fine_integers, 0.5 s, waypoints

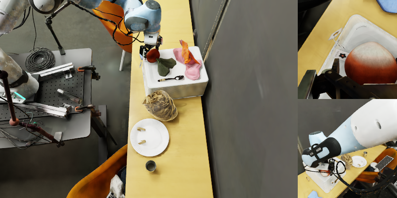R 694 205 194, -2 -1 -100, 81 58 -2, 89. Camera 638 -597 1190, 2 45 -89, 100 -6 0
69411,20534,19380,-14345,-27827,246,8860

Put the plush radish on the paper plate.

70341,20787,19142,-14257,-27999,25,3486
